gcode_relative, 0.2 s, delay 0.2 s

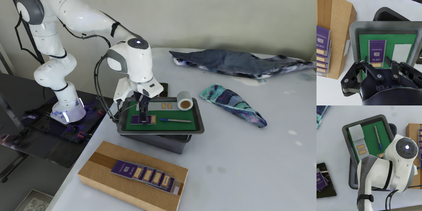R 555 -115 145, 0 3 -100, -31 95 2, 68. Camera 805 -671 714, -25 73 -64, 95 32 0

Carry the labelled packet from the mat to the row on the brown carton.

G91 G1 X0.4 Y0.1 Z-1.3 A0.3 B0.2 C0.0 S67.4
